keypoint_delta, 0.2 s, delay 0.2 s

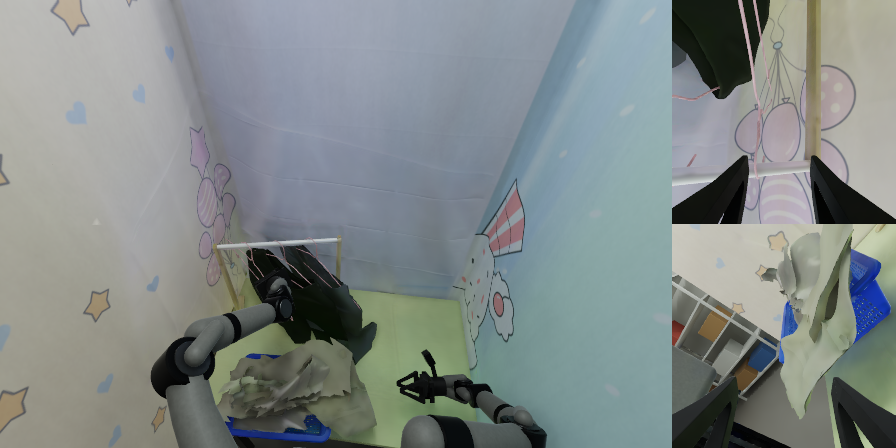R 205 1129 376, -100 2 -1, 1 79 61, 59. L -234 892 621, -54 59 60, -75 1 -67, 39. Camera 1319, 0 71 70, 100 1 0

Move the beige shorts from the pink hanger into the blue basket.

R503500500500497498501503504 L499500499495500496501501502
